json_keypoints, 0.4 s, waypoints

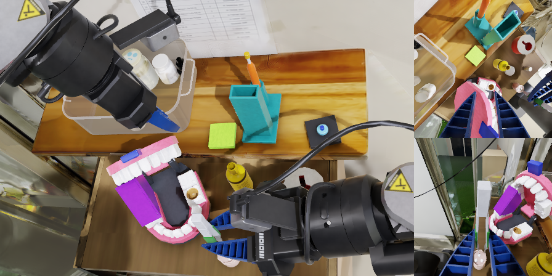R 311 8 75, -9 94 -34, 99 10 3, 19. L 456 81 144, 0 -30 -95, -66 -72 22, 30. Camera 151 -195 717, 42 31 -85, 14 -95 -28
{"right": {"points": [320.7, -104.4, 115.8, 291.1, 6.2, 74.9, 329.9, 10.1, 75.9]}, "left": {"points": [455.4, 117.2, 258.6, 439.5, 63.5, 149.6, 472.1, 99.3, 138.5]}}

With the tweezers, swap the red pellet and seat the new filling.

{"right": {"points": [315.6, -99.4, 113.2, 287.5, 11.4, 72.5, 322.8, 14.9, 73.3]}, "left": {"points": [455.5, 117.0, 258.9, 439.6, 63.4, 149.8, 472.3, 99.3, 138.8]}}
